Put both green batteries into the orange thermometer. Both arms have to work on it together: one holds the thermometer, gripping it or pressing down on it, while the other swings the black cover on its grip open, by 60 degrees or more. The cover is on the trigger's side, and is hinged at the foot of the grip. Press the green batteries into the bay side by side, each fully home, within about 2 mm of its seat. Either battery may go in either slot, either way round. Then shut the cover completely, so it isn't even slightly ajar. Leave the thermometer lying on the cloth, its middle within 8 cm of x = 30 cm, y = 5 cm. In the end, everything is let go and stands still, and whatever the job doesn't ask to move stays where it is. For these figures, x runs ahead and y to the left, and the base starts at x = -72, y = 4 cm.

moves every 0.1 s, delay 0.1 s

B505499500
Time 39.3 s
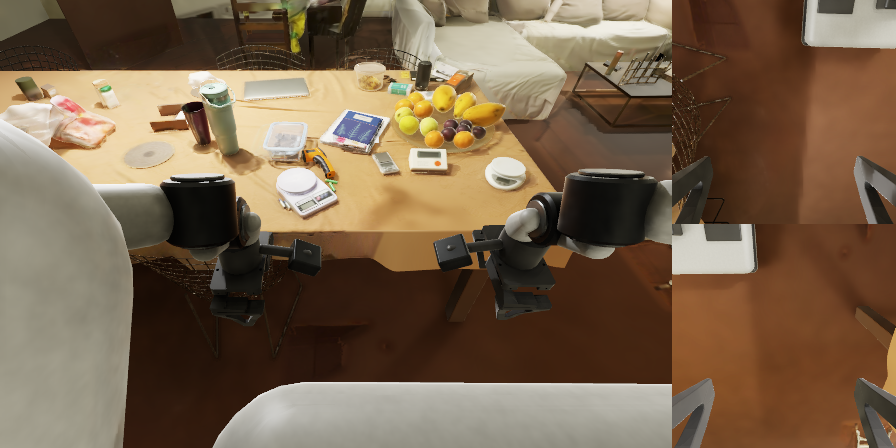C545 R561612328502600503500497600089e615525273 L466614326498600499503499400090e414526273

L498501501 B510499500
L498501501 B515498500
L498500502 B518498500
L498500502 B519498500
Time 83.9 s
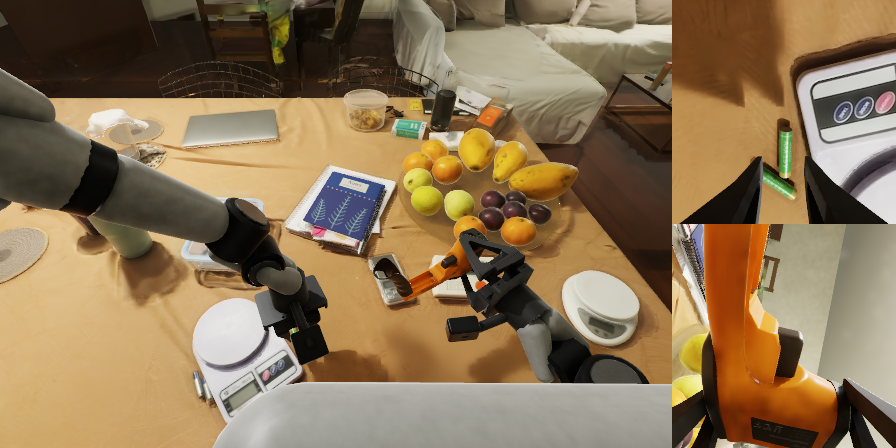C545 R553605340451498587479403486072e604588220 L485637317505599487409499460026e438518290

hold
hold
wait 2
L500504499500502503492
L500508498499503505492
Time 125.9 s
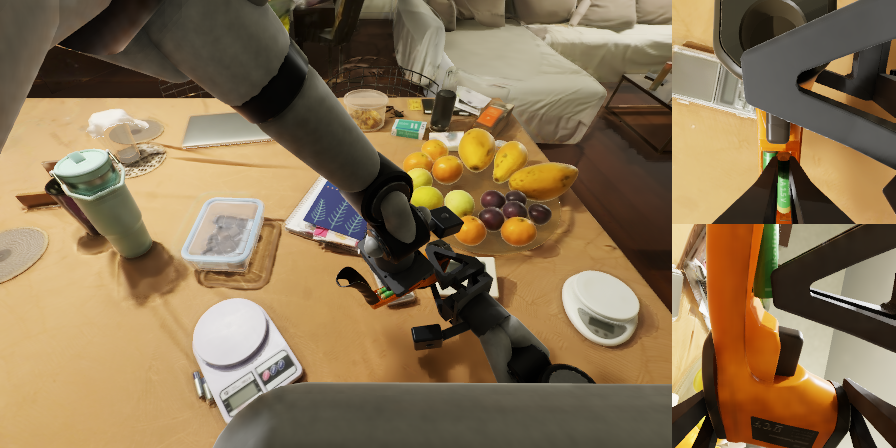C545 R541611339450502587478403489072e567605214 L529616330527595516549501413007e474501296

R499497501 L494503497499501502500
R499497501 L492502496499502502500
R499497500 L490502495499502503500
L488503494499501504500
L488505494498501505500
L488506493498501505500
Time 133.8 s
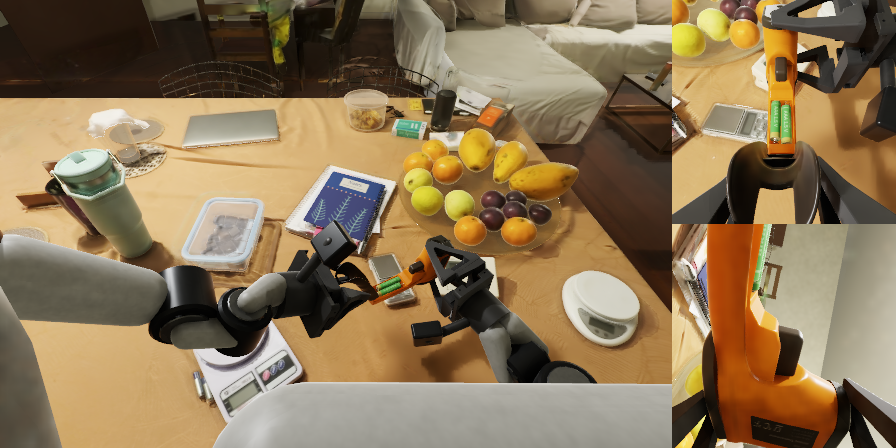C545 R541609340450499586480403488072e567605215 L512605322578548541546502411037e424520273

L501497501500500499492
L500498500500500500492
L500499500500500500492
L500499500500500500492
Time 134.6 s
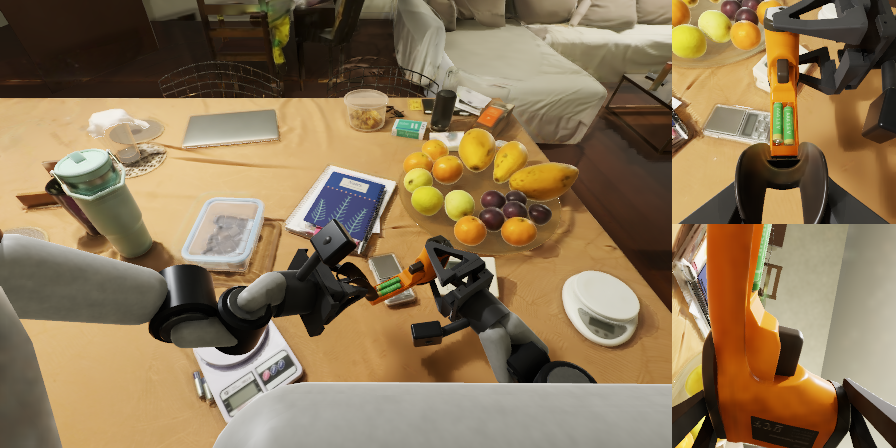C545 R540609340450500586480403488072e567605215 L512605322577548541546502411027e424520274

L516494508495500511500
R499498500 L520493510495500512500
R499497499 L524496511495501513500e514498522
R498497499 L524500510494501514500e518501527
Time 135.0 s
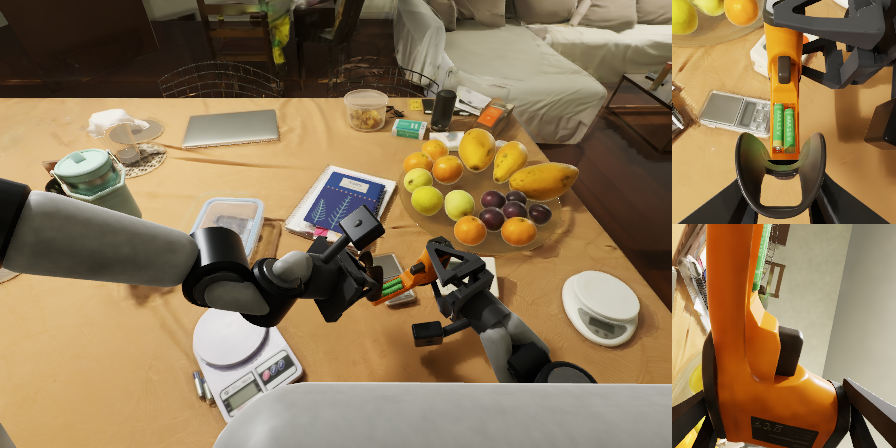C545 R541610340450501587479403489072e567605215 L516605325568564536547501412027e428517278

R498497499 L523504510493500514500
R499498499 L522509508493501514500
R499498499 L519512507494502514500
R499498499 L516513506494501513500
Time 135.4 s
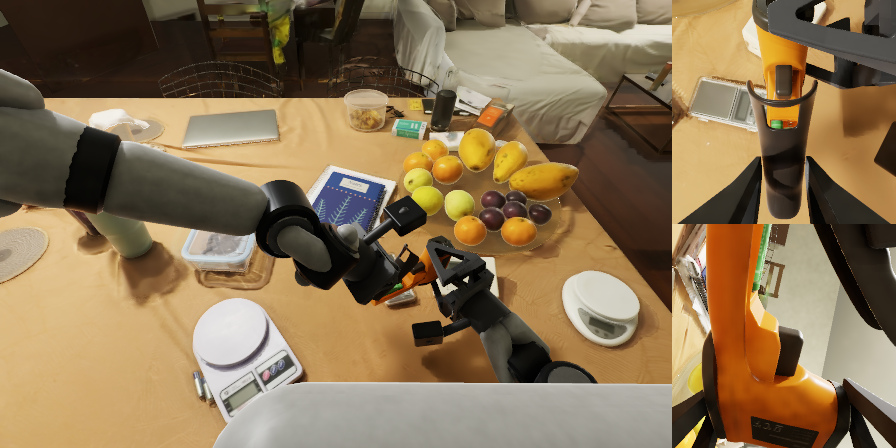C545 R541610340450500587479403488072e567605215 L524609328552580528547501412027e436518289

R499498500 L511506503497501507500
R499498500 L510505503498501506500
R498498500 L509507504497501507500e523496513
R498498499 L509505503498501505500e522494511
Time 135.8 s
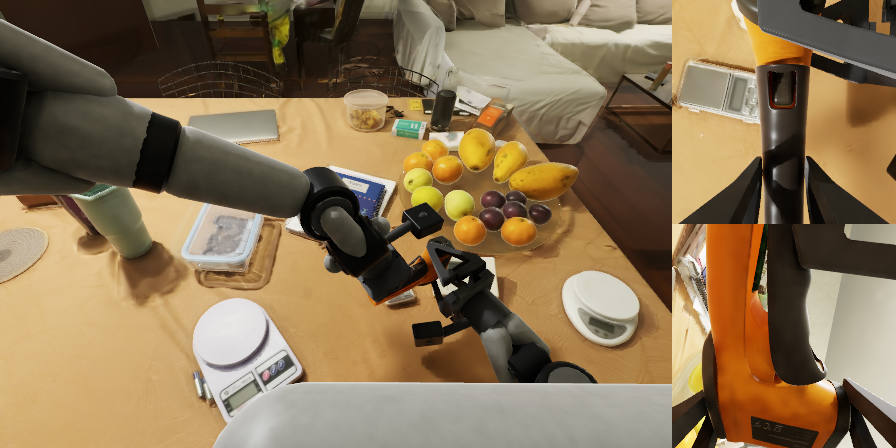C545 R541610340451501587478403489072e567605215 L525614329541589522547501412027e444520296

R498496499 L508503503499501504500
R497495499 L507504503499501504500
R496493499 L507504503499501504500
R495491499501498502490 L506503504e517493505
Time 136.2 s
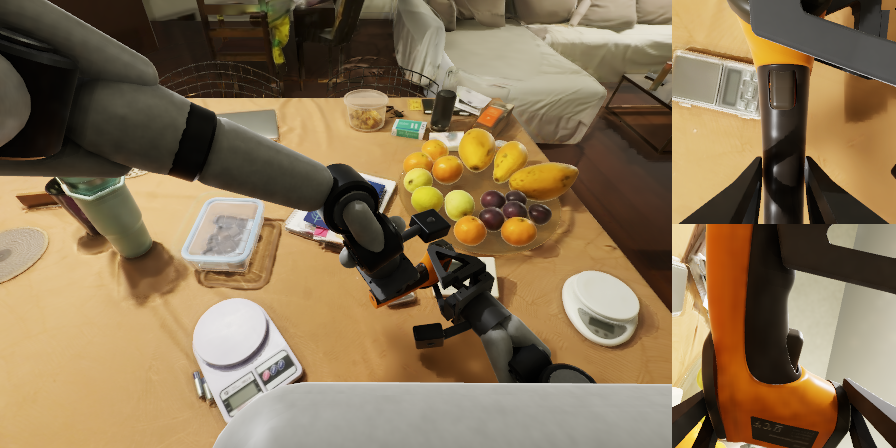C545 R542612340452503587477403491072e567605215 L526617329534592518546500411026e451519299

R495490499502498503490 L505503504501500501500e516491504
R493488498503498503490 L505501505
R493487498503498504490 L503503504
R493486498503498504490 L503504504
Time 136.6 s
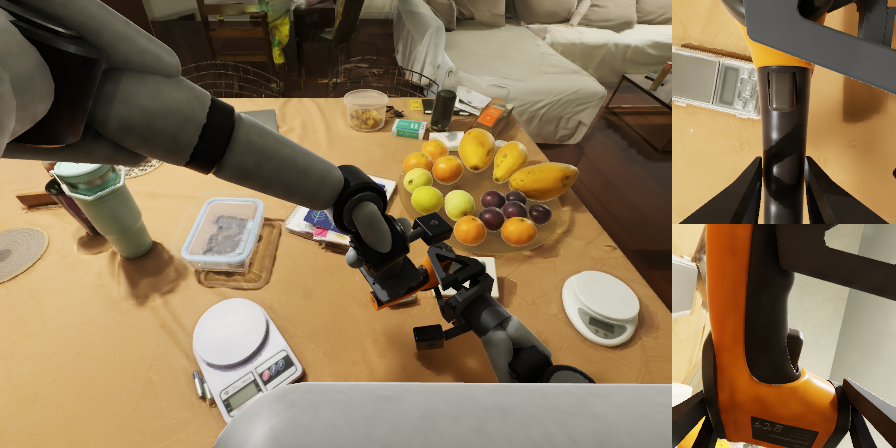C545 R543614340452505588476403493072e567605214 L527618329532593517546501411026e455517300

R493485499503497504490 L503503504501500500517e509495502
R493484499504497504490 L503502504502500500517e509495501
R497490501503499501490 L501498503501501501510
R505504502 L499498503
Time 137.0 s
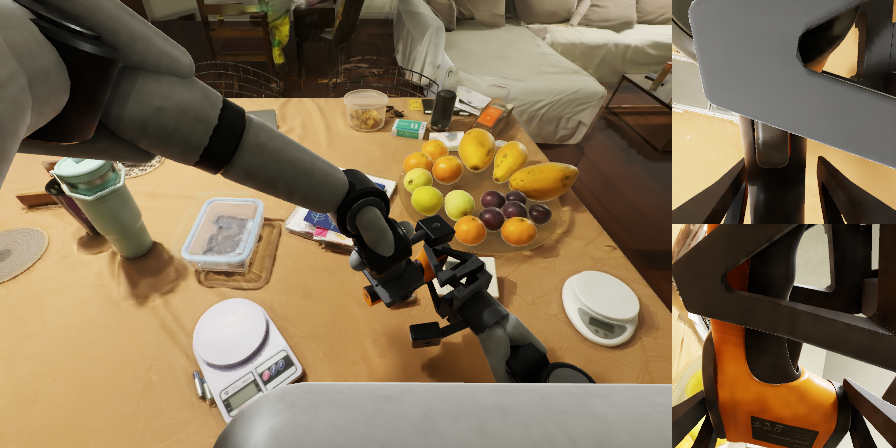C545 R539608339449499586482402488072e567605214 L528620330533593518546501411042e457516301

R504504501 L498499502
R503503501 L498499502
R502502501 L499499502
hold
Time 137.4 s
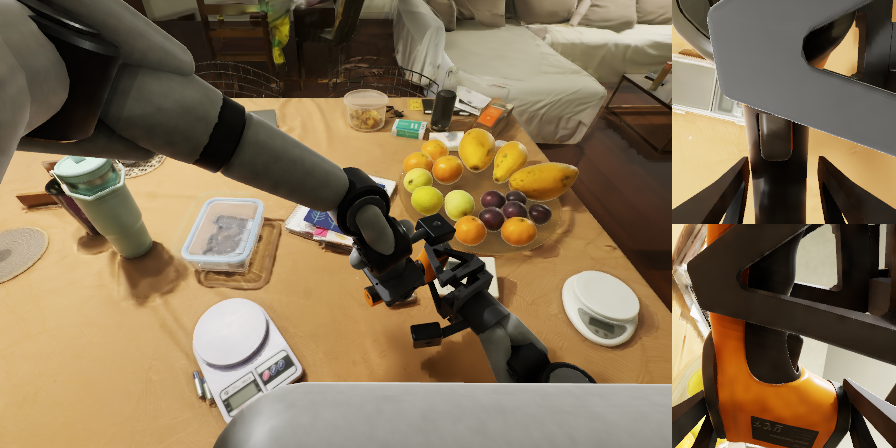C545 R540609339449500586481403488072e567605215 L528619330533593518545501411043e457516301

hold
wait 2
L497485499
L495470497500499501500
L495472497
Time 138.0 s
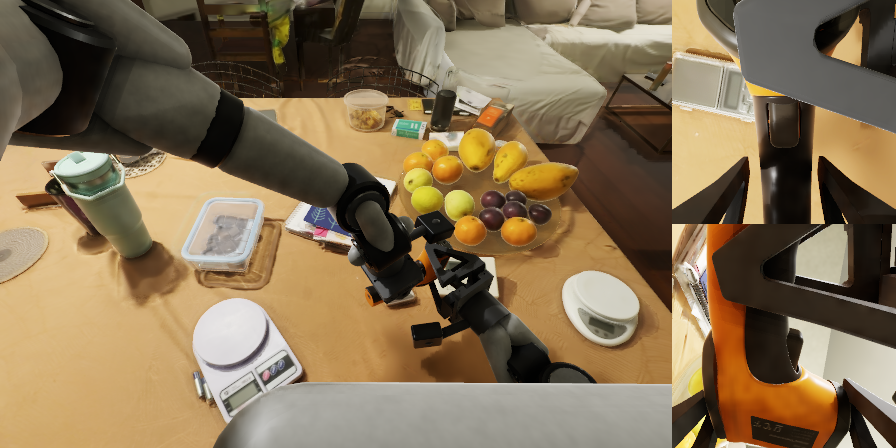C545 R540609339449500586481403489072e567605215 L527616330531593518546502411043e457514299

L494471499500499499505
L490469495499499500505e497467479
Re508498499 L490467497e500464477
Re509497499 L486469498501501500508
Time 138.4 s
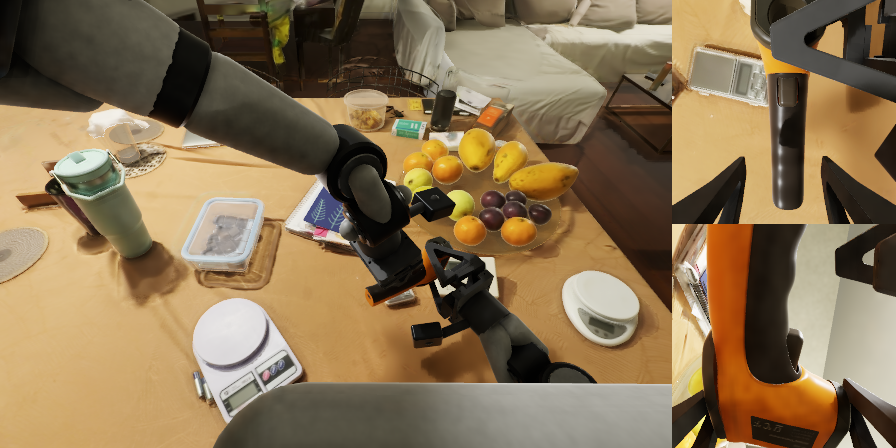C545 R541609340450500587480403489072e567605215 L524604329530593518547502412047e454503293

R498499499 L479472494500501499508
R499499500 L472473494500500500505
R499499500 L482483497
R493500501497498497490 L479491494500501501507
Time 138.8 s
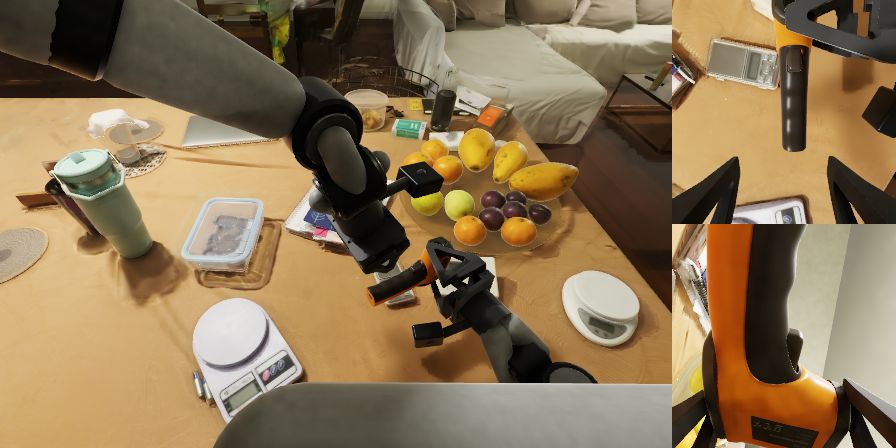C545 R541610340450500587479403489072e569605215 L517594328531593519546502411055e449494282

R488502503495496493490 L471496488498504501506
R486500503495495491490e519497507 L462495489499503502500
R490498502497496493490e518497505 L476494495
R491499502497497494490 L479496492499502500506
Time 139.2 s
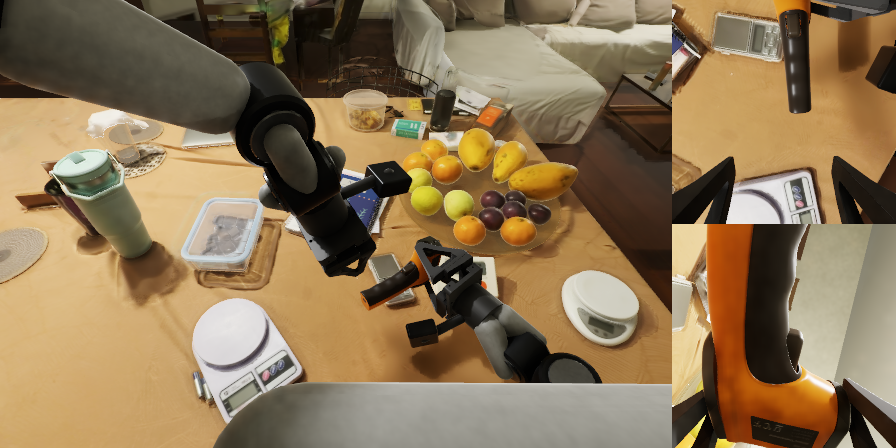C545 R537611341446511584471404494072e572605217 L505592325530594516543502410061e443491273

R489501503496497492490 L472497488499503500506
R486500503495495491490 L463497488499502501500
R491499502497496493490 L478496493
R491500502497496493490e514491509 L480495494501502500507e487497482
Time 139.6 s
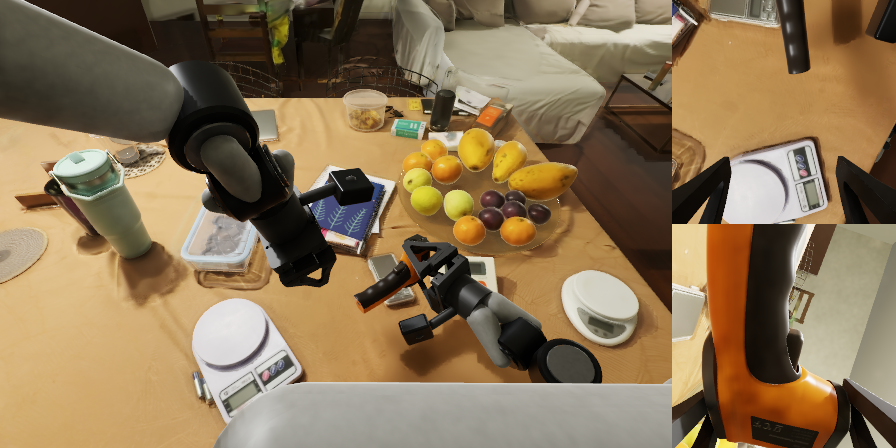C545 R534612342445522581462408499072e577605220 L493591321529595514540501408066e438490263

R487501501495495492490e515492512 L474495490500504500507
R487500503495495490490 L466496488499503500500
R491497502497497494490 L480495493
R490499501497497494490 L481494494501502500506e486507477
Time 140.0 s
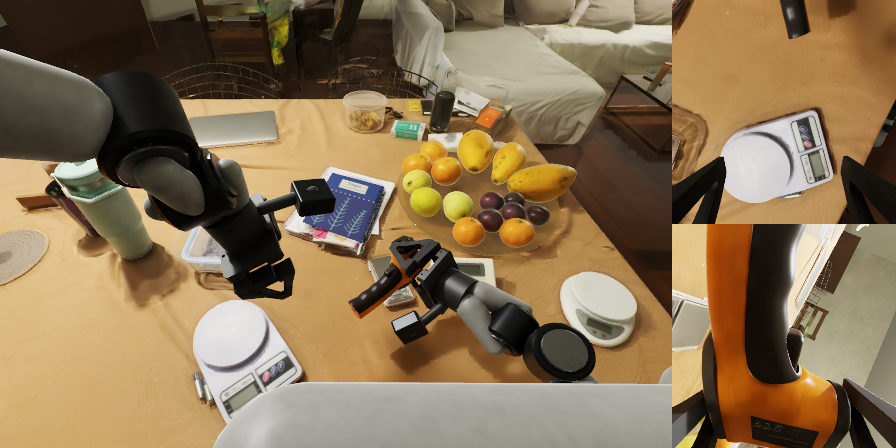C545 R527615344444533576452412503072e579604225 L479592318528595512537501407073e431491254

R488501501495496492490e519494517 L474495490500504500506e483511470
R487501503495495490490e521495523 L465498487498501500500
R493498504497496494490 L478500490
R492499503497497494490 L481495495501502499506
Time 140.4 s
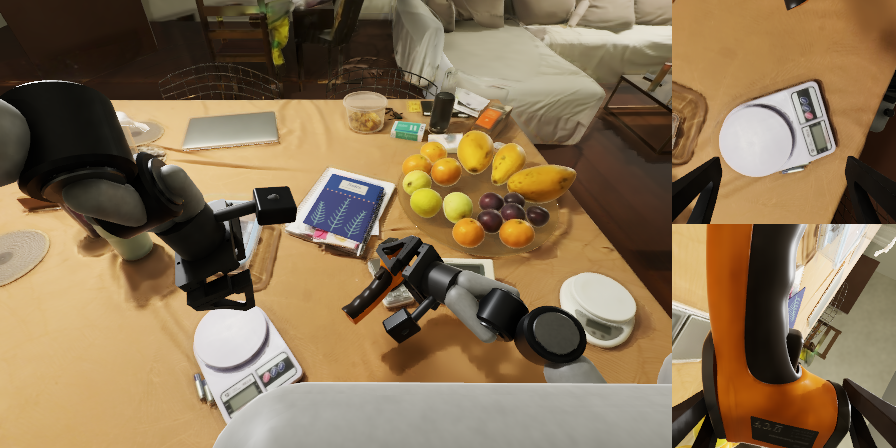C545 R523616344444544570443418506072e584603231 L469592313527596509533500406078e426495243

R490503502495496492490 L473494494501504500506e491513469
R487503503494495490490 L463496490500502501500e490518464
R493500504497497494490 L478499491
R492500503497496494490 L481500490498502499507
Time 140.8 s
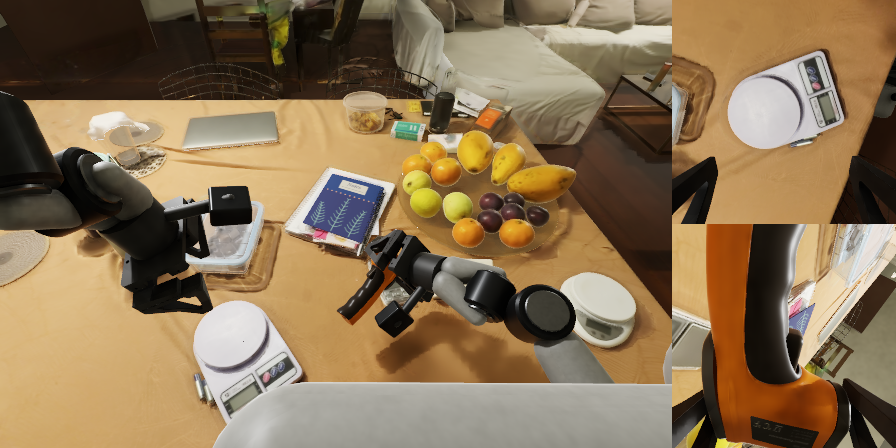C545 R519618345446555564434425508072e586603238 L457589312525596510530502405083e424499232

R489503502495496492490 L474499489498504500507
R488501504495495491490 L464497490500502501500
R492498504497497495490e506496520 L477497494e498512480
R490500505495496492490e506494527 L493498498
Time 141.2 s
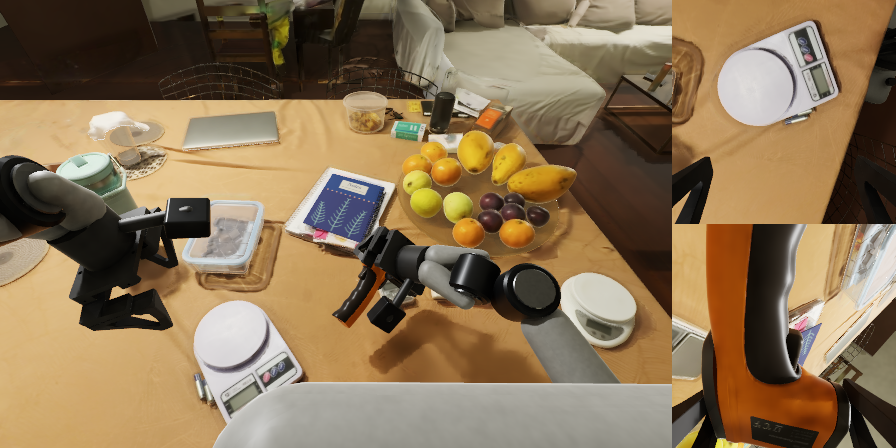C545 R514619346448564557427433509072e586602246 L446589308525597507526500403089e423502225

R485504504492494487490 L502502496
R483502508492493485490 L504505493
R482499510493493486490 L502502496
R481500509493493486490 L503502497
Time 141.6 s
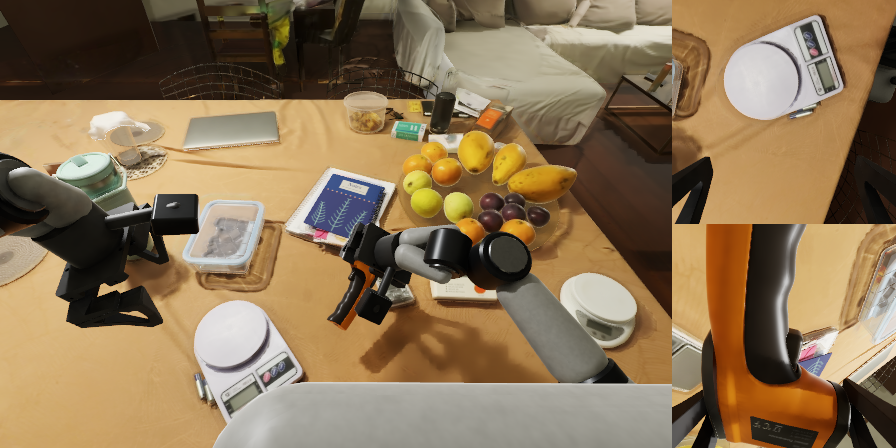C545 R508622347457579544415448510072e586599260 L445588308525596508526501404089e423503223

R481500508492493486490 L502502497
R480499508492493486490e489478547 L502501497
R481498509493493486490e489473548
R483498511493494486490
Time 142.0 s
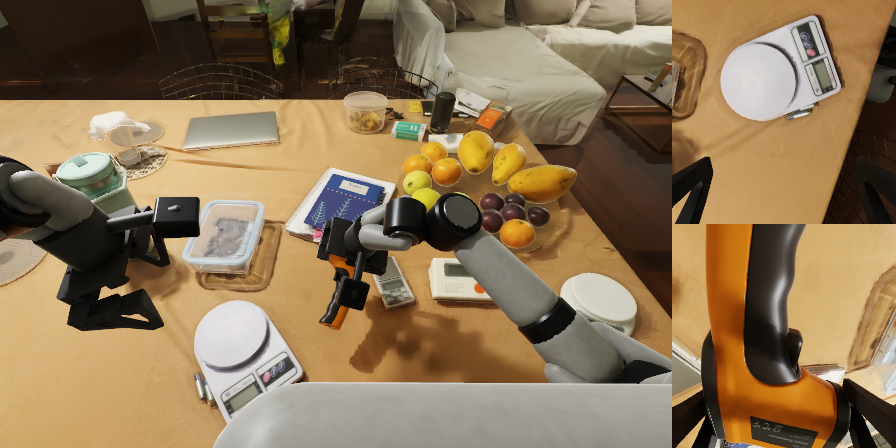C545 R500625349471591528405468505072e581592278 L446589308525596507526501403089e423503223

R482499511492494486490
R480503509492493486490e476465543
R479508507492492487490e473461541
R487517511494495489490
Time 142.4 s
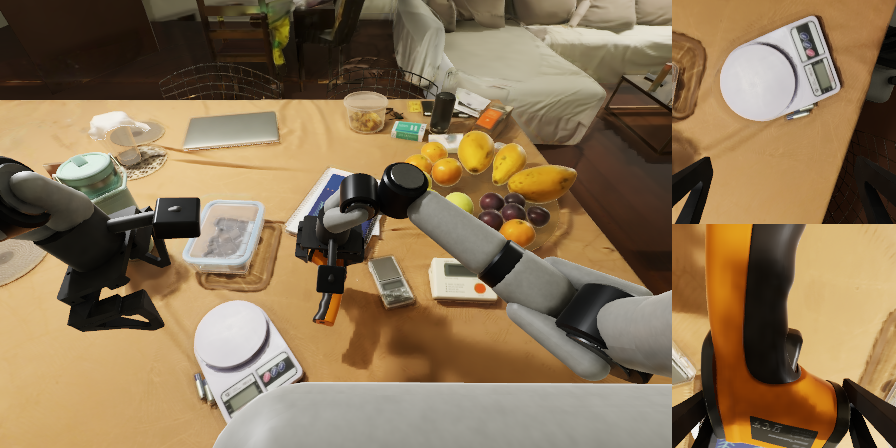C545 R494628351490599513401490499072e571581294 L446589308525596507526501403089e423503223

R491522511496497491490
R492520505497497494490e481480515
R494518501498497496490e486480513
R497512506499499497490
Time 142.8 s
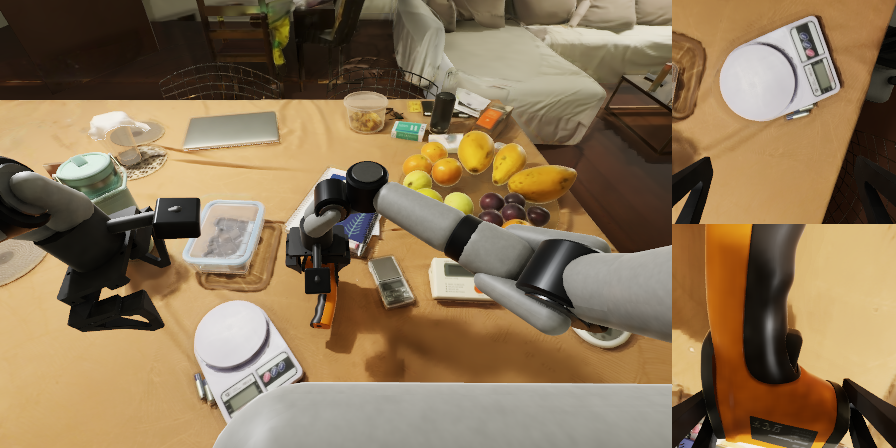C545 R491638353501600506400501493072e561573302 L446589308525596507526501403089e423503223

R497510508500499498490
R497511503499498498490
R498509502e490491505
R498505503e494491505
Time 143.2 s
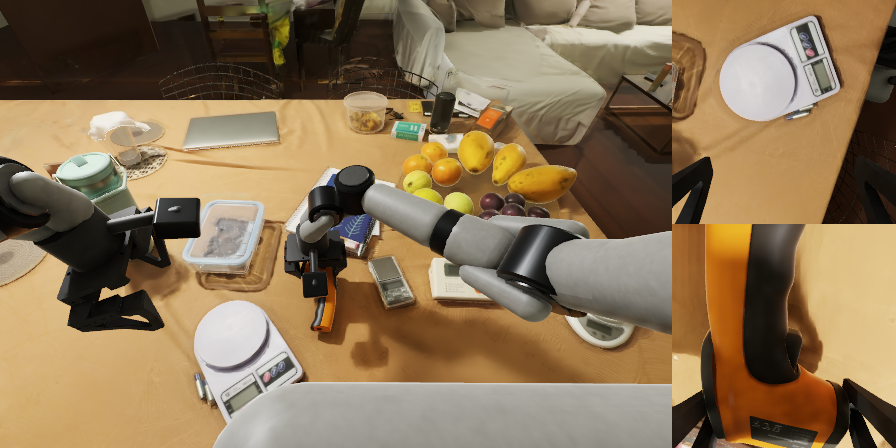C545 R490643354504600504400505492072e556570304 L446589308525596507526501403089e423503223

R500503503
R499503502
R501505502
R501504501
